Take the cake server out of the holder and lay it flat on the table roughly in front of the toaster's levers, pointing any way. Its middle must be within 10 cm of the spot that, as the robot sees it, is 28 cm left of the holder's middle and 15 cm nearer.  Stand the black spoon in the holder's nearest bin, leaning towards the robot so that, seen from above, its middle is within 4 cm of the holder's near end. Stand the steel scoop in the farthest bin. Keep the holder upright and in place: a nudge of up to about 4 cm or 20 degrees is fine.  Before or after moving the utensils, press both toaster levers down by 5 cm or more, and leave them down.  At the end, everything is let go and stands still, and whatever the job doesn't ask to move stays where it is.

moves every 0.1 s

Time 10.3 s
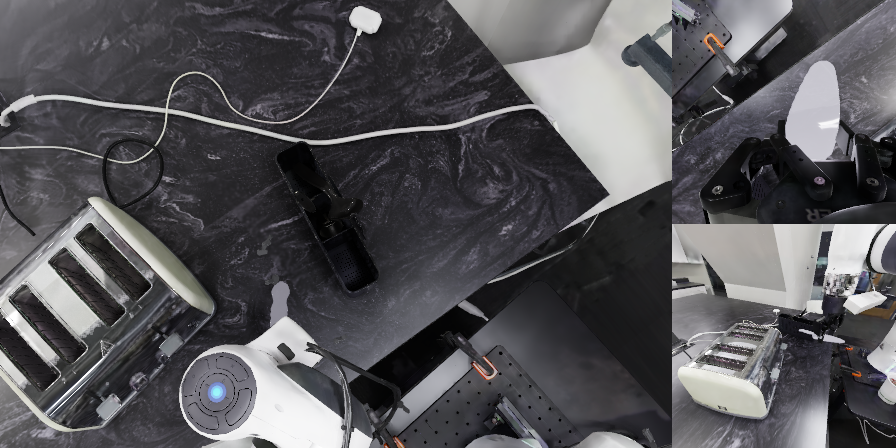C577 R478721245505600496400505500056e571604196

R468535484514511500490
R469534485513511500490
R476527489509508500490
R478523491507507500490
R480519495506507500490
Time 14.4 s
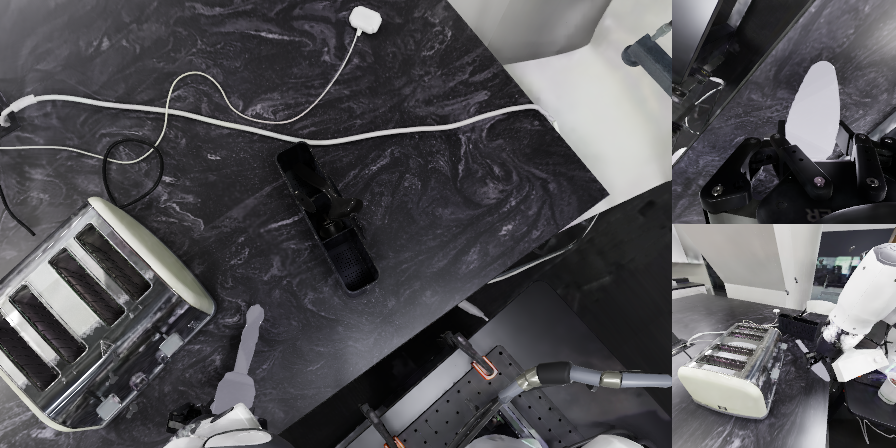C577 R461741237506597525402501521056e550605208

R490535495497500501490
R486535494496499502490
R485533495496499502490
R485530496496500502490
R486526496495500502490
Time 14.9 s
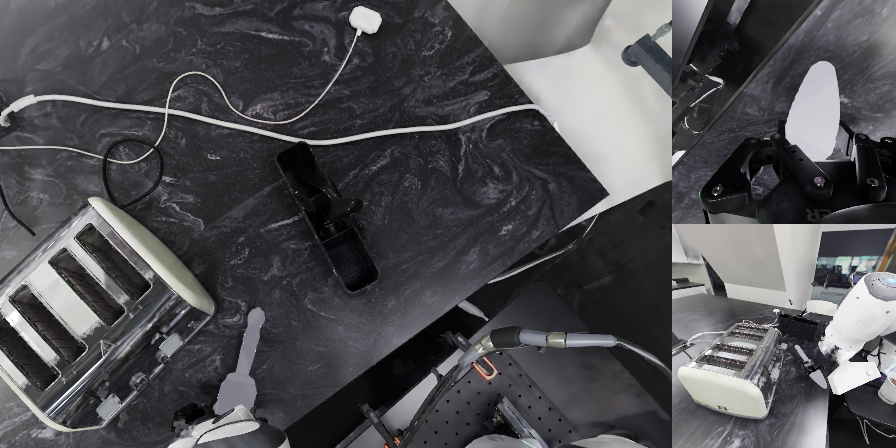C577 R460750237507596526402501521056e543607215

R486523496495500502490
R487521496496500502490
R488520495496500502490
R489520494496499502490
R490518494496499502490
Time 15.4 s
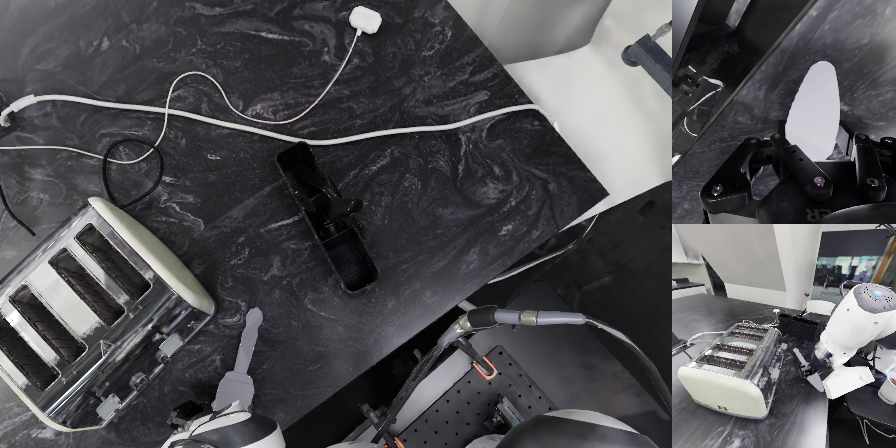C577 R458754237507597525402502521056e539609219

R491515494497499502490
R491511494497500502490
R492509494497500503490
R492508494497499502490
R493508495497499502490
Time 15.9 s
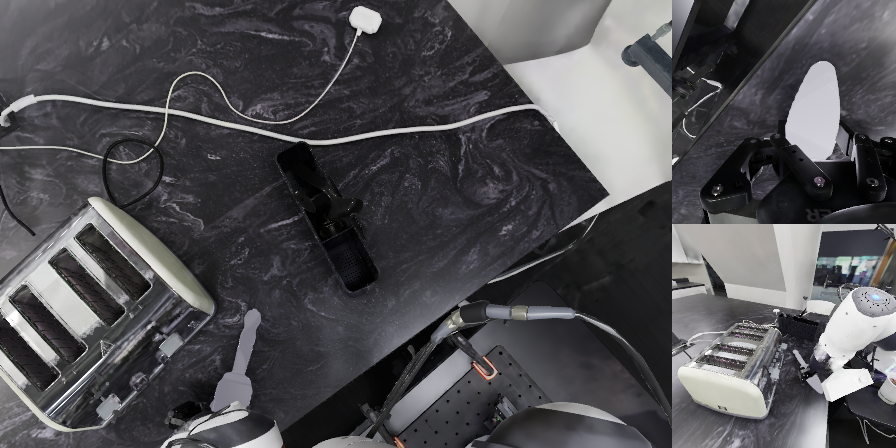C577 R457755236506597524402501521056e537610221

R495507496497499502490
R496505497498500501514
R498502499499500501512
R499500499499500500512
R499499500500499500507
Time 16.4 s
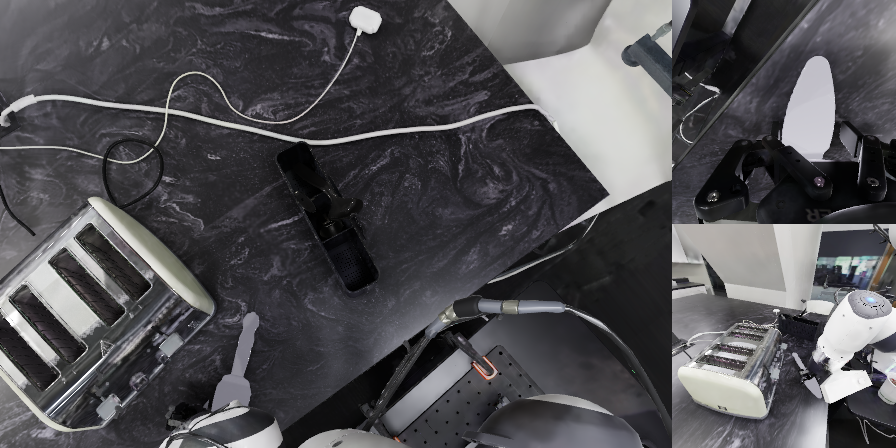C577 R456757236505597522402500521069e536611222

hold
hold
hold
hold
hold
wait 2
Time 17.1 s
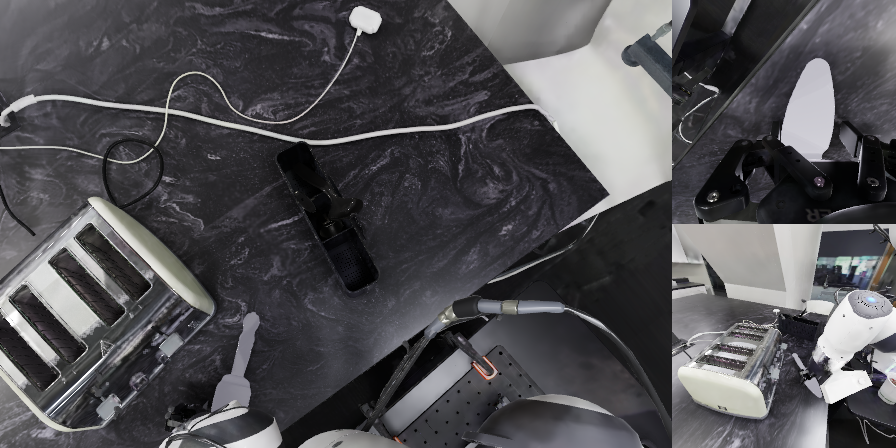C577 R456757235505597522402500520068e536611222

hold
hold
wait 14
R510479501
R518459503
R528448514499496500500
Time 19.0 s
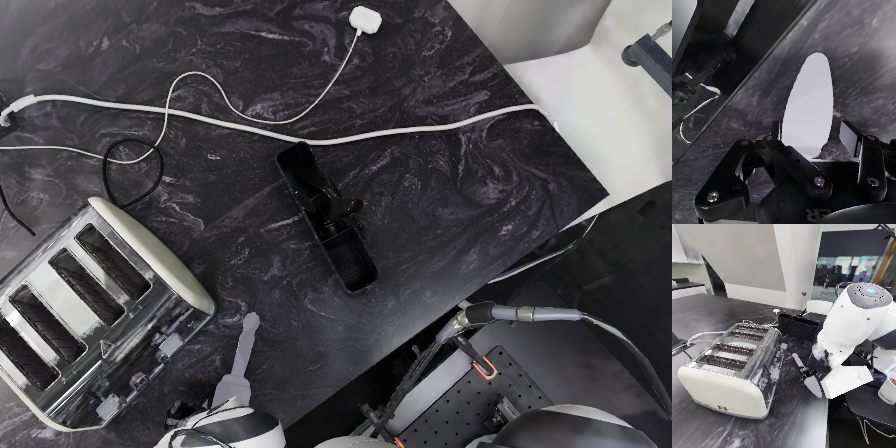C577 R456754236505598521402501520068e538610220

R536443525500492500500
R539452533501490500500
R538462536501489500500
R535470535500489499500
R531475533498489499500
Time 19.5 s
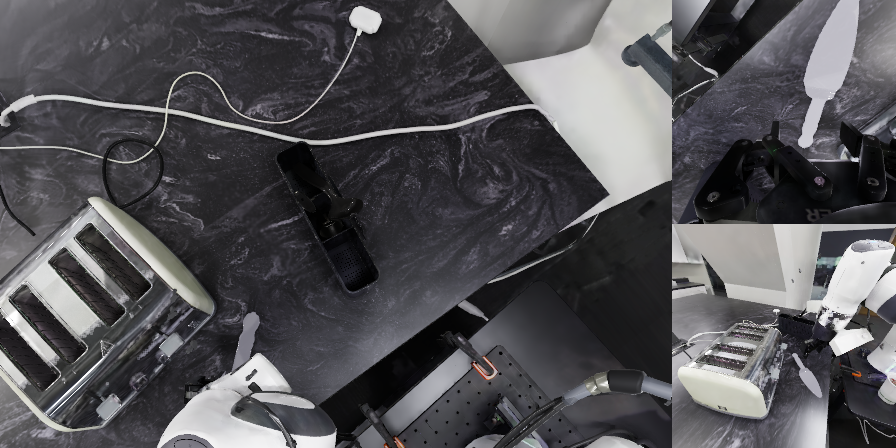C577 R466737248502598521400500507068e556604205

R529476533497489499500
R527477532497489499500
R527477531497489499506
R526477530497489499506
R525477529496489499500
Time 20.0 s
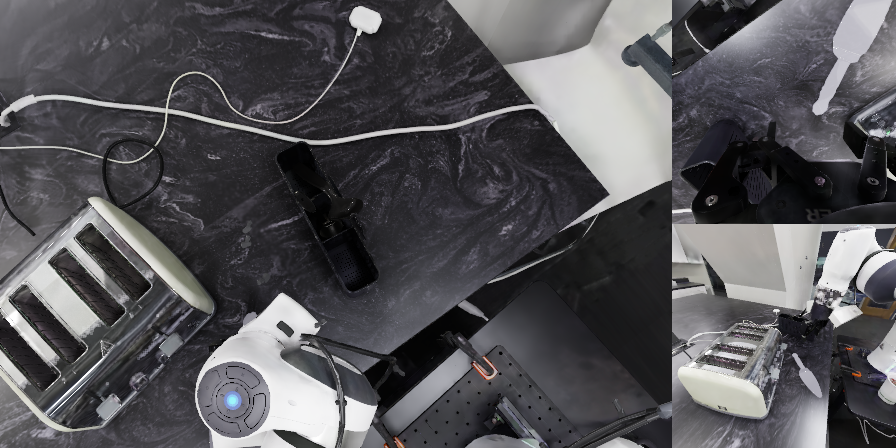C577 R476728264499598518400501490075e565603201

R525477529496488499500
R524476529496488499500
R523476529496489499500
R521475530496489499500
R520475531496489499500
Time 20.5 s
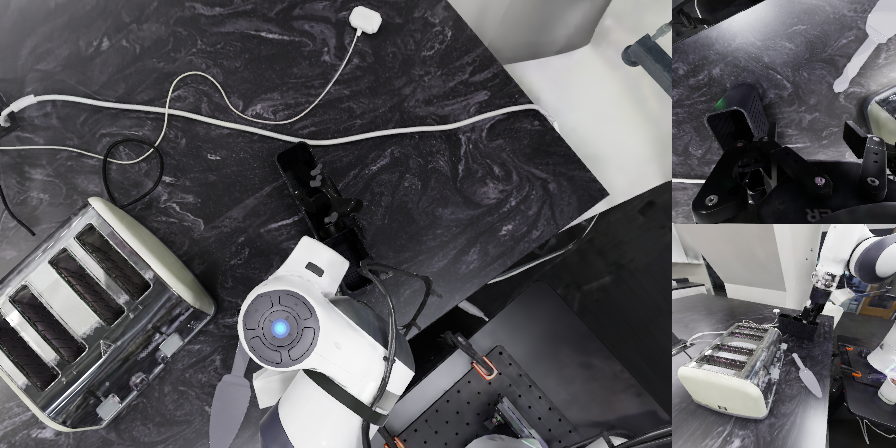C577 R485719277497599516403501475074e570604199

R520476532495489499500
R520476533495488500500
R519477534495488500500
R519477533495489499500
R518481535495489499505
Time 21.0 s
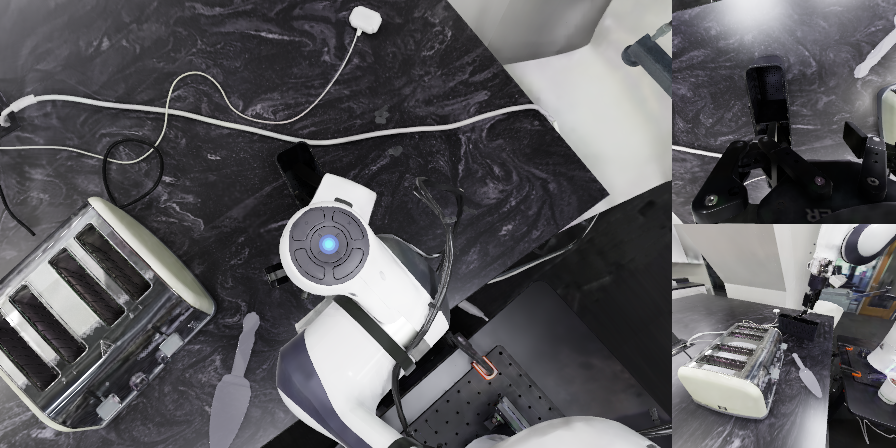C577 R494710291496599512408501460075e573604201

R516486536495488499505
R514491536495489499500
R508497527495492499500
R505502525495493499500
R502504523495494499500
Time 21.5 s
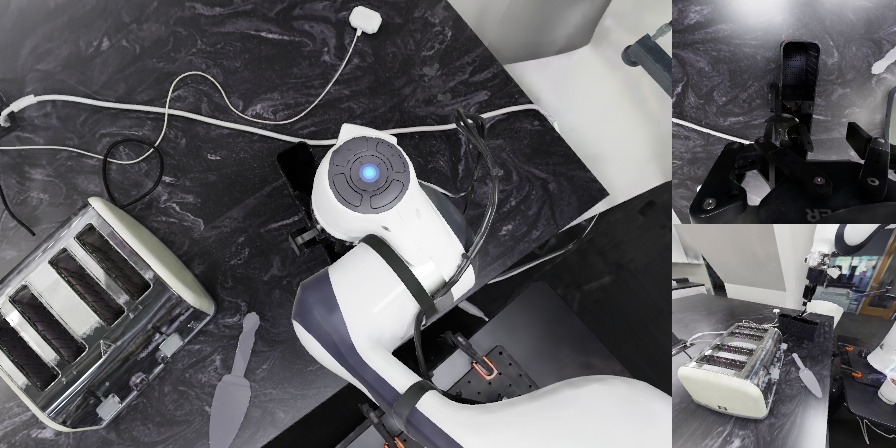C577 R501706302494599509414500448080e573603204

R502505522495495499500
R502504520496496499500
R501504518496497499500
R500504515496497499500
R500503513496497499500
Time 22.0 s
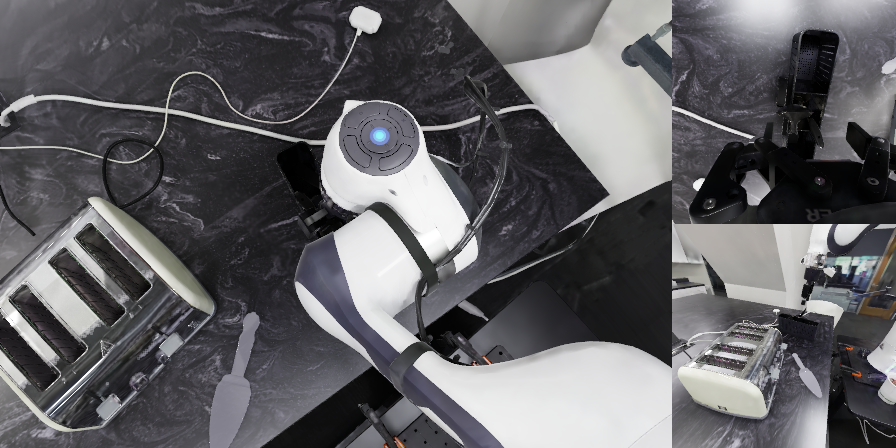C577 R503706308495600508418500443080e570603208

R500503512496498500500
R500503512496498500500
R500504511497498500500
R498504509497499499500
R497504506497500499500
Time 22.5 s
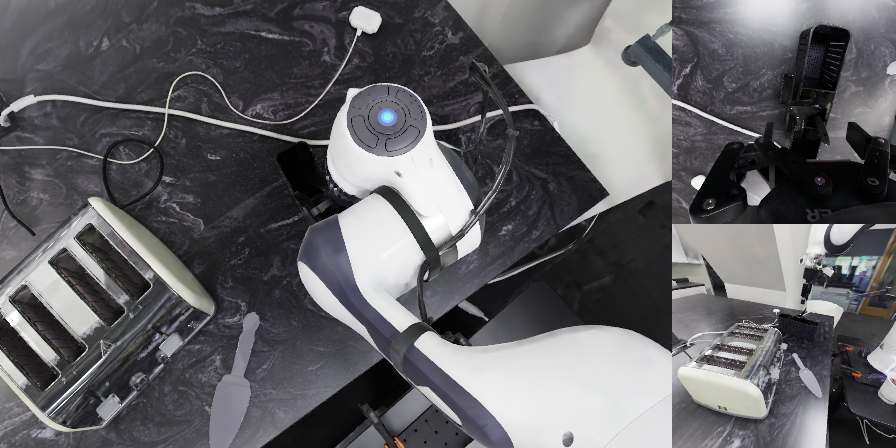C577 R504707311494600507419499441080e569603210

R496503504497501499500
R496503503497501500500
R496503503
R497503503
R498502503
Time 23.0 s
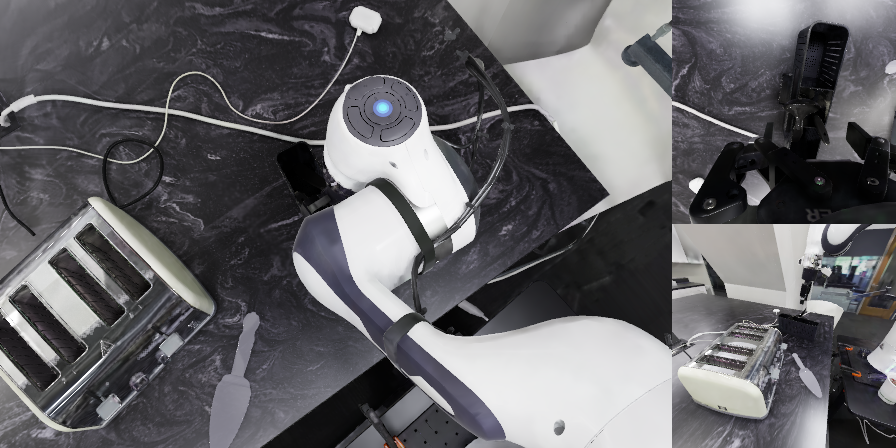C577 R503707311494600505419498441080e568603212

R499501502
hold
hold
hold
hold
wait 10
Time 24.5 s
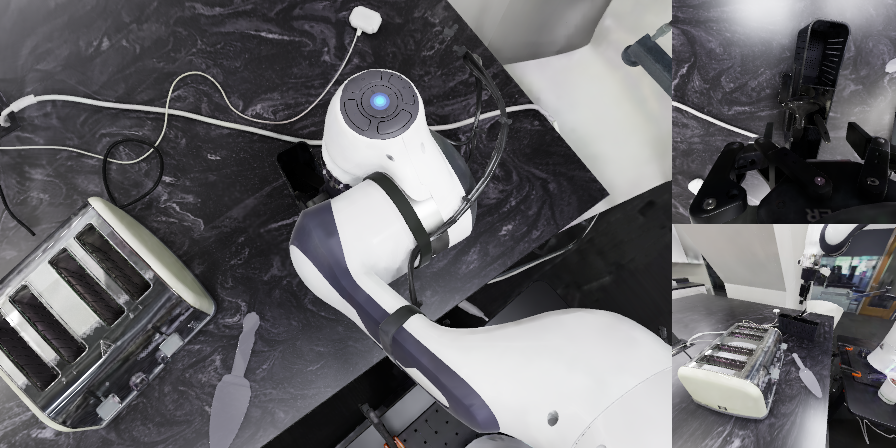C577 R503707312495600504419498442080e567603213

hold
R501501498
R501501498
R501501499
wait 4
R499515500
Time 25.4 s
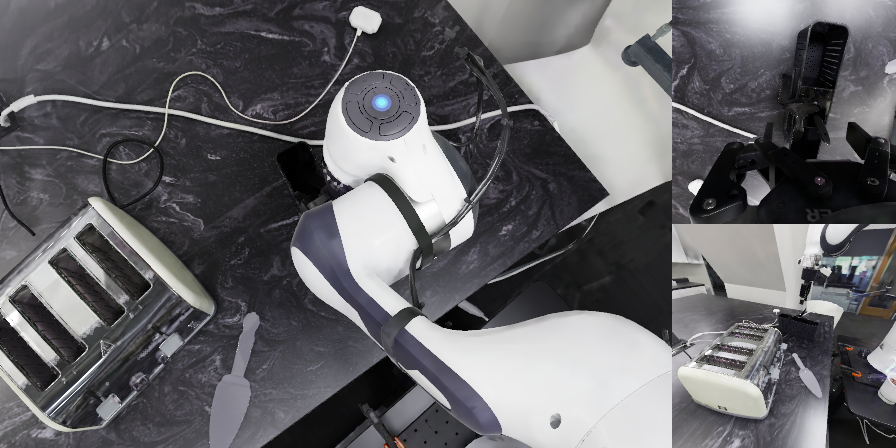C577 R503707312495600504419498442080e567603213

R499528500
R498533501
R497536505
R495534507
R495530509501501501500
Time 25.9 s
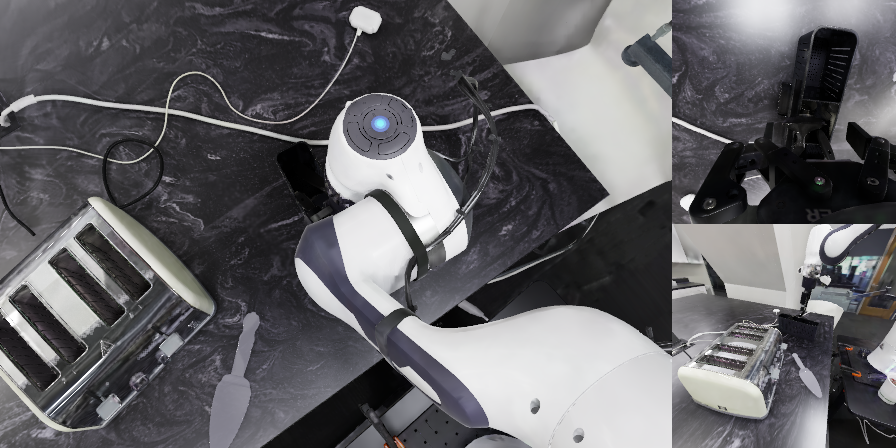C577 R504716309495600503419498441080e566604214

R495526509
R495522509
R495519509
R496514509
R496513509
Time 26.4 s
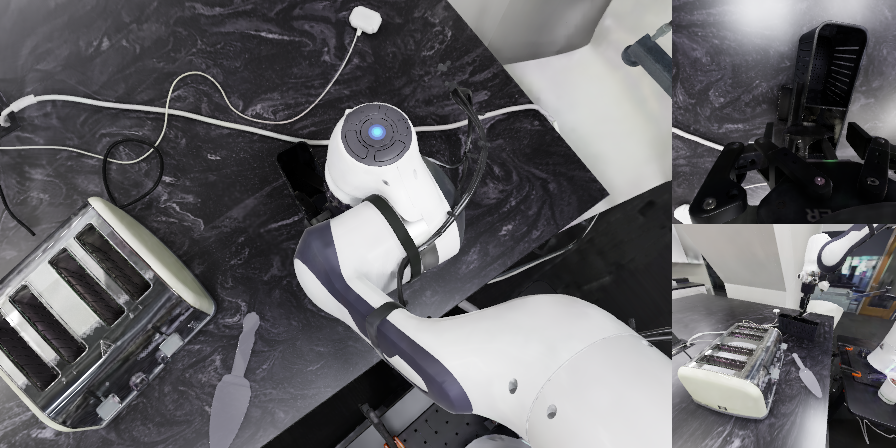C577 R504723310495600502419497442080e563604217

R496513509
R496515508
R496515508
R496513508
R496509509
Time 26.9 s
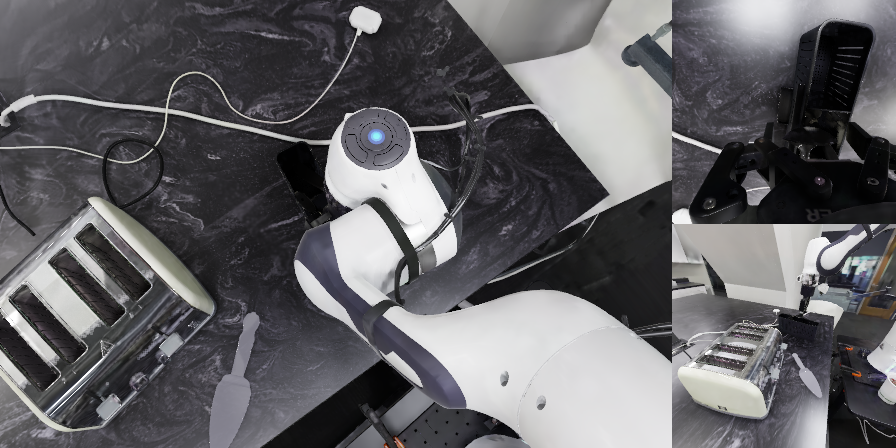C577 R504726310495600502419497442080e562604219

R496507509
R496506508
R496506508
R497505507
R497504505
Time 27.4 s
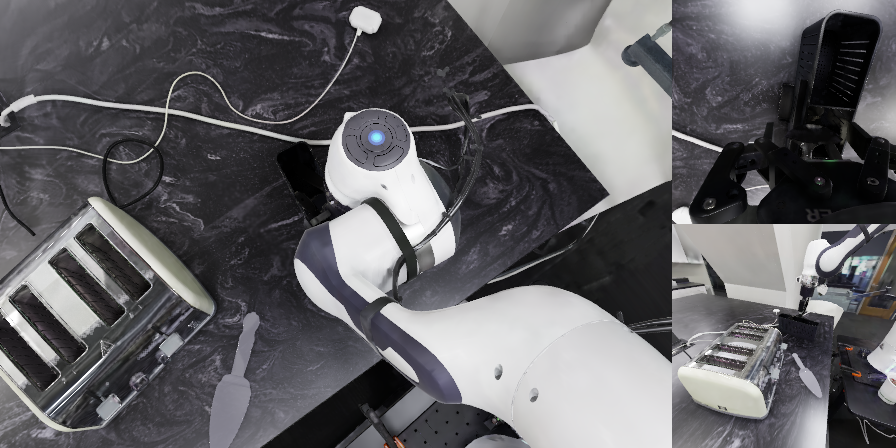C577 R503727311494600503418497442080e561604220

R498502503
R498500502
R498498501
R498498501
R498498500
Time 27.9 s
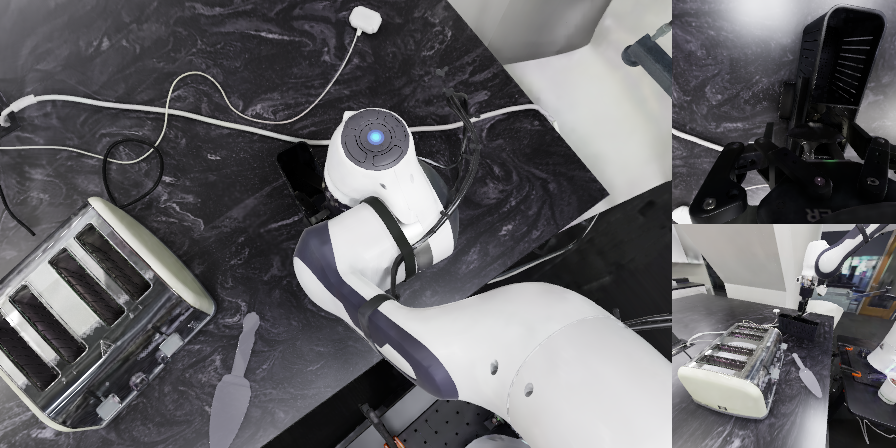C577 R503728312494600504418498442080e561605220

hold
hold
hold
R501500499499500500460
R501500499499500500460
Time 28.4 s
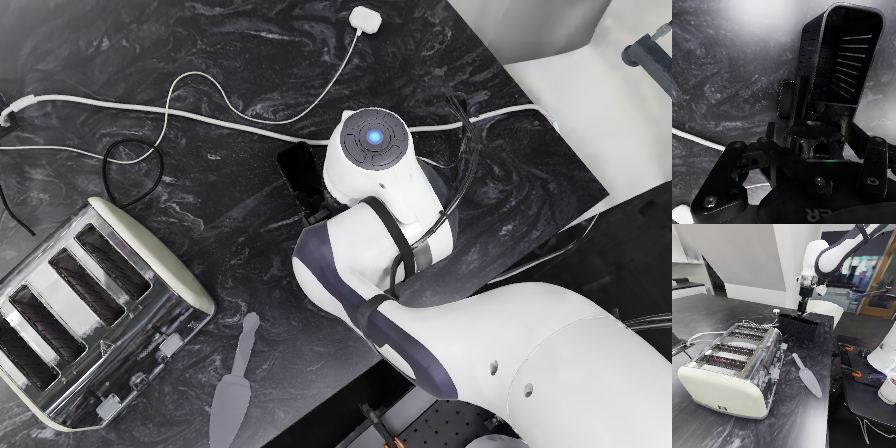C577 R503727312494600504419497442072e561605220

R501500499499500499460
R501500499499500499460
R500500499499500499460
R501500499499500499460
R501500499499500499460
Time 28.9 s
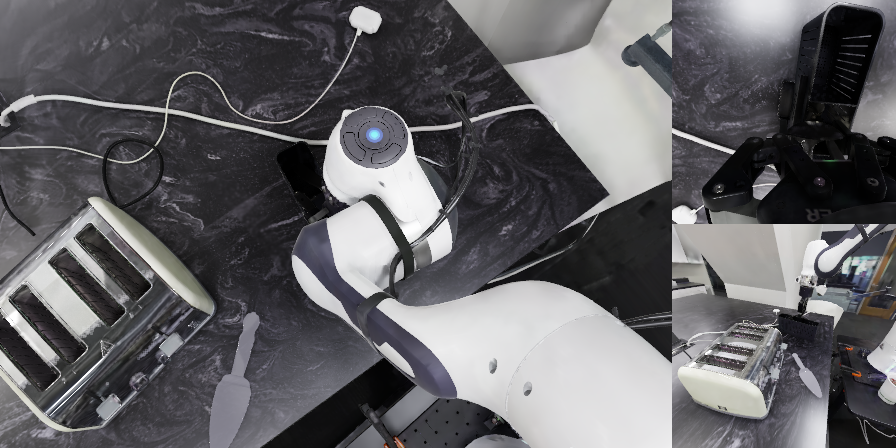C577 R503727312494600504418497442053e561605221

R501500499499500500460
hold
hold
hold
hold
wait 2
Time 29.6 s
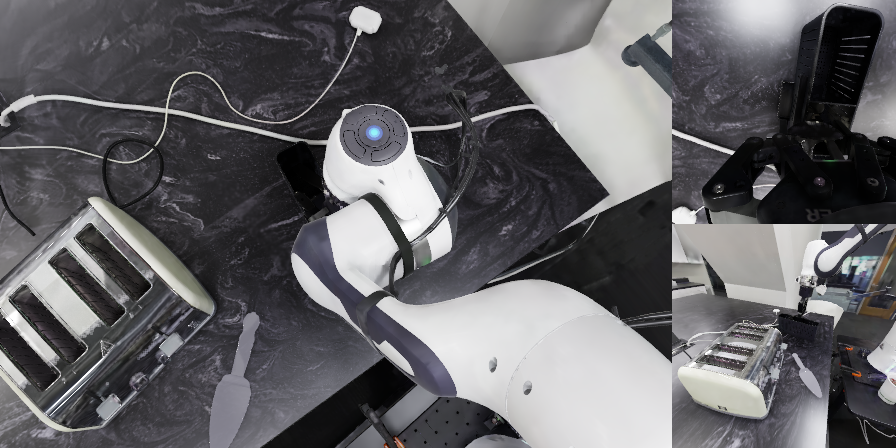C577 R503727312494600503418497442053e561605221

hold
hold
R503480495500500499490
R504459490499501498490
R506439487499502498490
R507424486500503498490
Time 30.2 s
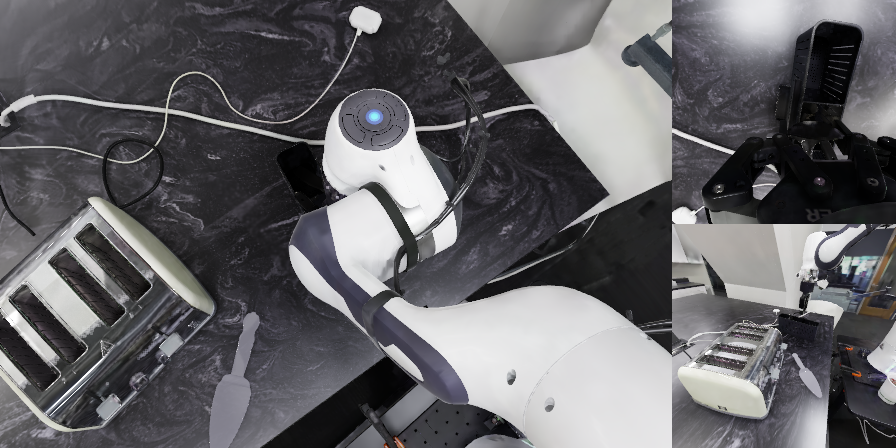C577 R503719310495600498419495442053e563604217

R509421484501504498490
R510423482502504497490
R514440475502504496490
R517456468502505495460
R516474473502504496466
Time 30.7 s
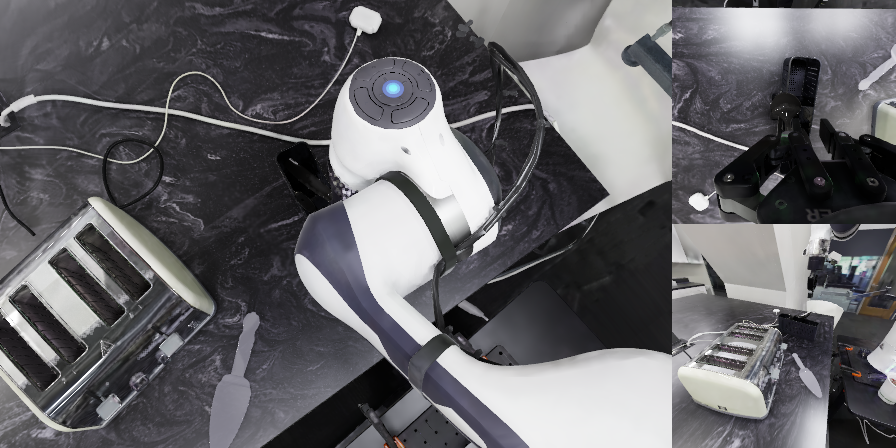C577 R506695301496600495417494444022e573603206

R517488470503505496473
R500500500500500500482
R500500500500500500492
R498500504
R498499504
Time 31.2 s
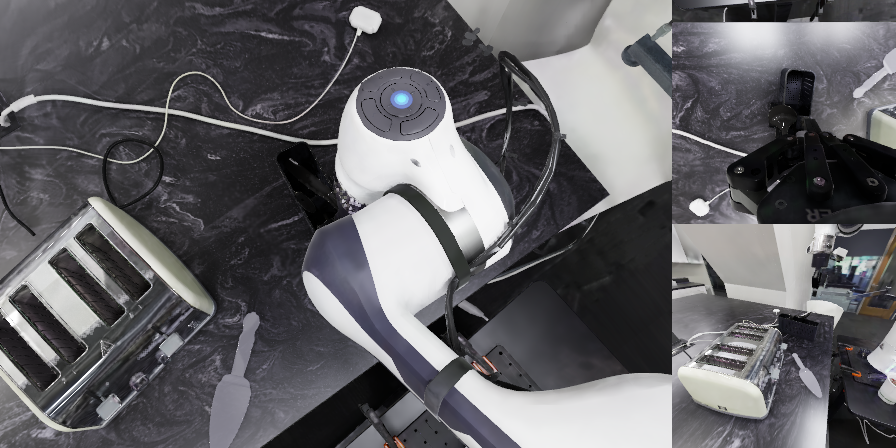C577 R507693297496600493417493445000e575604203

R498498503
R498498504
R498510510506499504540
R497522516511498508540
R497522514511498508540
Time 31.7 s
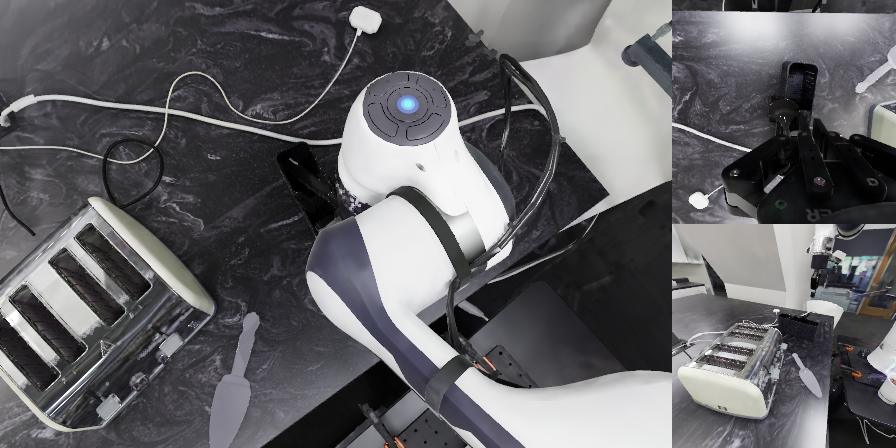C577 R507696300494600497418493443015e576604203

R499526512512498508540
R499524510512498509540
R499522510513498510540
R500515505510498508540
R500512503510498507535
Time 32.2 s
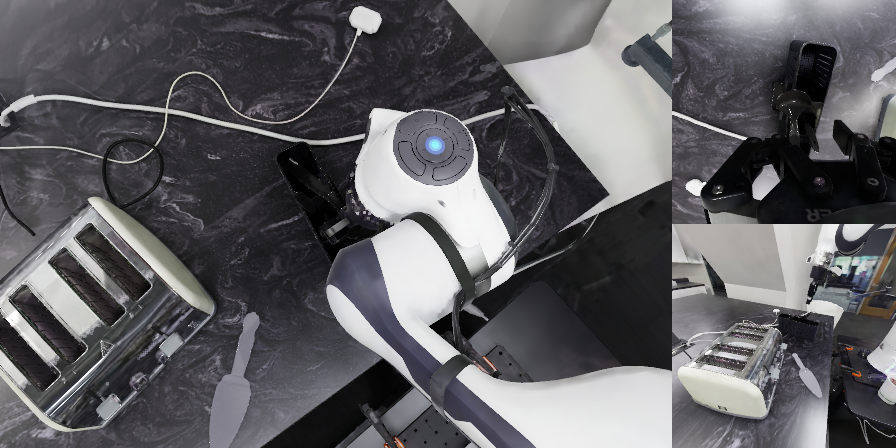C577 R507705304486599507420493440059e576604203

R499509503509498507526
R499508503509499507517
R499508502508499506508
R499507502508499506500
R498506502508499506500
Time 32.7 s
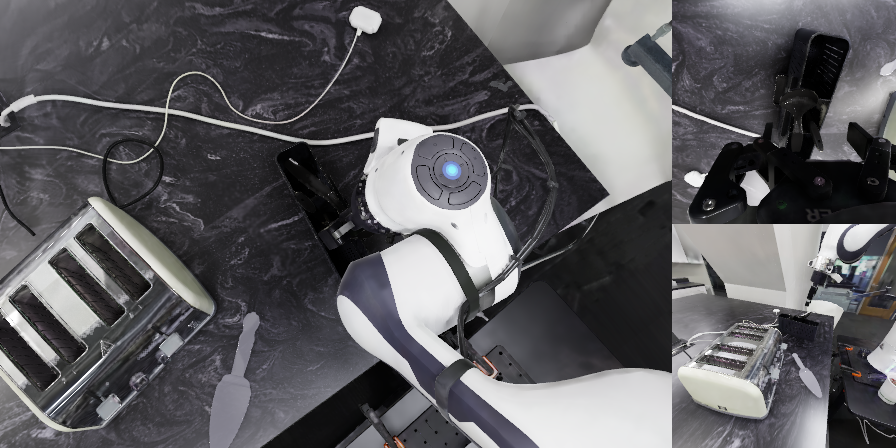C577 R507709306482597513421493439081e577604203

R499506502508499506500
R499504501507499505500
R499502500506499504500
R498499499505499504500
R498497499504499504500
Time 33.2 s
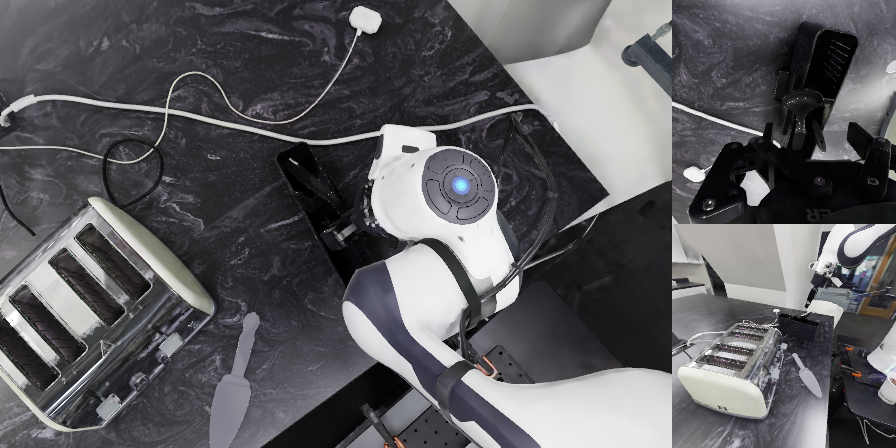C577 R507712307479596516422493438081e578604203

R498497499504500503500
R499497499504500503500
R499497498503500502500
R500498497
R500498498
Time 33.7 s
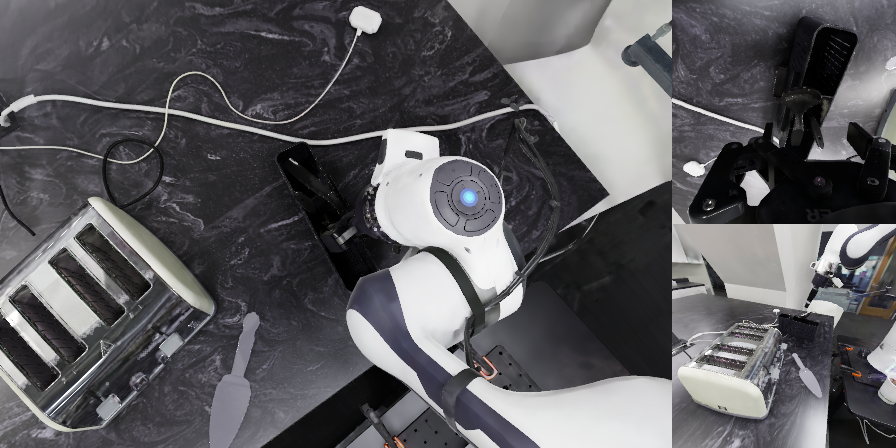C577 R506711307476595519422493437081e579604202

hold
hold
hold
hold
hold
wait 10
